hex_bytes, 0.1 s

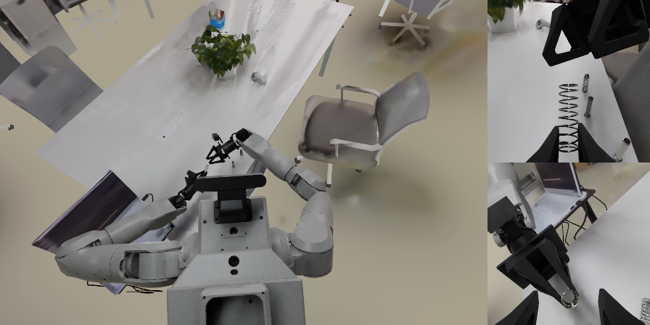R -191 1138 643, -82 18 -54, -39 51 77, 46. L -222 1183 592, 49 18 86, 87 -6 -49, 15. Camera 1362, -1 88 48, 100 2 0

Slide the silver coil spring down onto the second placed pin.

7D680281A8008008007C4800800800800800800E89
